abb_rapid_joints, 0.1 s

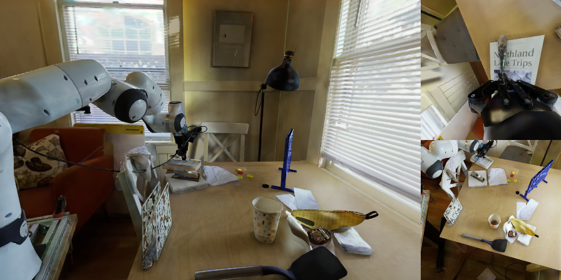R joints 33 68 23 -57 -27 138 -83, 590 616 53, 19 24 -95, -62 -73 -30, 8. Camera 271 -513 428, 39 90 -22, 92 -39 2
MoveAbsJ [32.8,67.6,22.6,-57.1,-26.8,137.9,-82.5], vmax, fine, tool0;
g_MoveTo 8.1;

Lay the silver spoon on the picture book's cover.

MoveAbsJ [33.6,68.1,21.7,-56.6,-27.7,138.8,-81.1], vmax, fine, tool0;
g_MoveTo 23.5;
